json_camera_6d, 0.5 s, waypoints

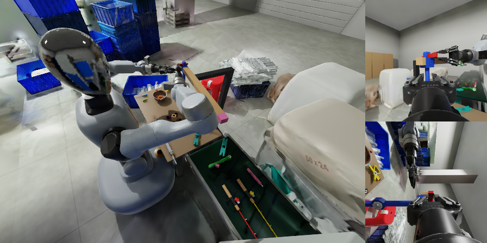R -27 -379 978, -3 -76 65, 0 -65 -76, 18. L -56 -374 1066, 90 24 -35, -41 70 -58, 26. Camera 1304, 0 -65 -76
{"right": {"position": [-0.027, -0.379, 0.978], "rotation": [-1.000, 0.023, -0.022, 0.002, -0.648, -0.762], "gripper": 0.018}, "left": {"position": [-0.056, -0.374, 1.066], "rotation": [-0.112, -0.671, -0.733, -0.412, 0.702, -0.580], "gripper": 0.026}}

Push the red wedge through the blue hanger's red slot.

{"right": {"position": [-0.027, -0.378, 0.979], "rotation": [-1.000, 0.001, -0.002, 0.001, -0.648, -0.762], "gripper": 0.034}, "left": {"position": [-0.057, -0.369, 1.073], "rotation": [-0.090, -0.675, -0.732, -0.411, 0.695, -0.590], "gripper": 0.026}}
